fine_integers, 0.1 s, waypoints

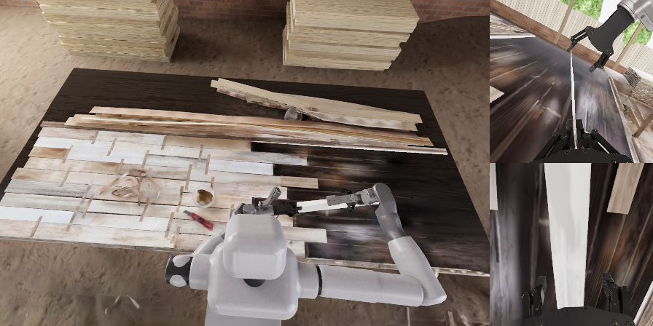R 388 -431 158, 31 6 -95, 93 20 31, 72. L 355 -229 116, 20 -98 -1, -86 -18 48, 3. Camera -95 41 1256, 51 1 -86, 7 -100 2
38822,-43086,15847,18340,22708,3632,7166,35528,-22919,11600,15158,-6980,9853,289

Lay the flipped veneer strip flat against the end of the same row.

39074,-43722,15240,18349,22740,3561,7240,35592,-22932,11827,15735,-3452,6537,0
